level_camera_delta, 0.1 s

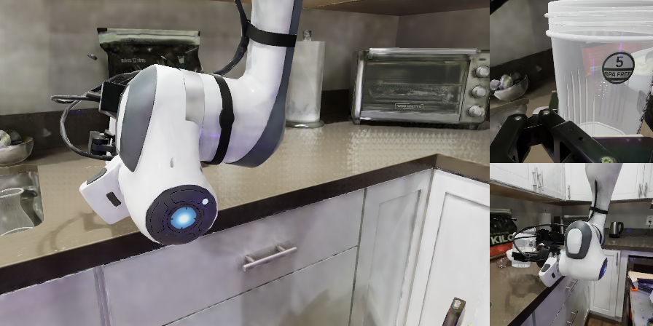R -207 152 604, -43 0 90, 87 27 41, 78. Camera 268, 0 31 95, 100 0 0

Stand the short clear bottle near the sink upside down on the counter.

R510487497475500554460
